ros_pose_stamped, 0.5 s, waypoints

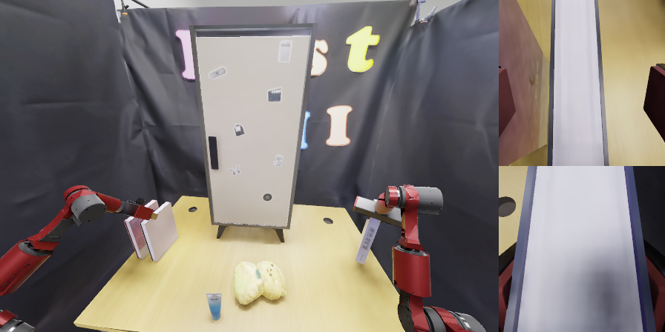R 636 -521 272, 53 -42 -74, -61 -79 1, 34. L 666 441 256, 62 -17 -77, -26 -96 0, 64. Base. Camera 82 2 755, 91 0 -41, 0 -100 1
right_pose: {position: {x: 0.6365, y: -0.5210, z: 0.2723}, orientation: {x: 0.882, y: -0.301, z: 0.342, w: 0.123}}
right_gripper: {position: 0.0339}
left_pose: {position: {x: 0.6656, y: 0.4407, z: 0.2565}, orientation: {x: 0.932, y: -0.126, z: 0.337, w: 0.045}}
left_gripper: {position: 0.0644}
base: {forward: 0.0000, left: 0.0000, turn_left: 0.000}

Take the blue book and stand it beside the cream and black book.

right_pose: {position: {x: 0.6227, y: -0.5254, z: 0.2811}, orientation: {x: 0.879, y: -0.305, z: 0.345, w: 0.123}}
right_gripper: {position: 0.0000}
left_pose: {position: {x: 0.6648, y: 0.4409, z: 0.2635}, orientation: {x: 0.934, y: -0.125, z: 0.332, w: 0.044}}
left_gripper: {position: 0.0641}
